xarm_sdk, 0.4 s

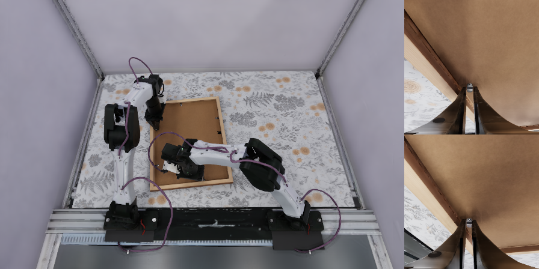R 163 50 21, 0 1 -100, 99 -17 0, 7. L 410 249 21, -1 -1 -100, -16 -99 1, 7. Camera -158 19 959, 49 2 -87, 1 -100 -2
right.set_servo_cartesian([163.2, 49.9, 21.2, -179.9, -0.5, 80.4])
right.set_gripper_position(71)
left.set_servo_cartesian([410.1, 249.1, 21.2, 179.2, 0.3, -9.2])
left.set_gripper_position(70)

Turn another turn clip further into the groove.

right.set_servo_cartesian([133.4, 77.6, 21.2, -179.9, 0.8, 79.7])
right.set_gripper_position(0)
left.set_servo_cartesian([392.3, 266.5, 22.4, 179.3, 0.5, -10.3])
left.set_gripper_position(0)
